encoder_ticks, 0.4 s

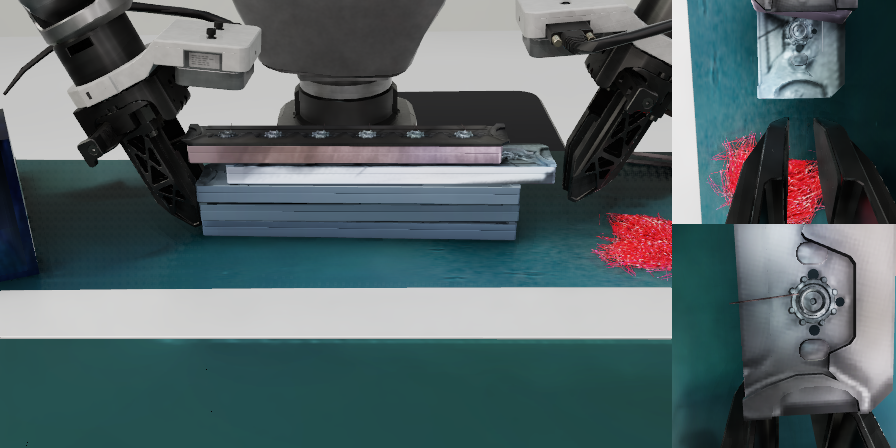R joints -82 -68 107 -25 53 22 13, 192 -99 17, 2 41 -91, 100 -5 -1, 13. L joints -21 74 -25 -28 -9 33 -63, 194 150 36, -2 -42 -91, -100 2 1, 13. Camera 709 25 264, -89 -5 -45, -5 100 -2
1117,1272,3262,1764,2650,2295,2198,13,1804,2885,1763,1731,1949,2426,1327,13

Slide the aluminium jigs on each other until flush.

1075,1205,3269,1719,2643,2297,2241,12,1759,2848,1725,1682,1968,2509,1329,12
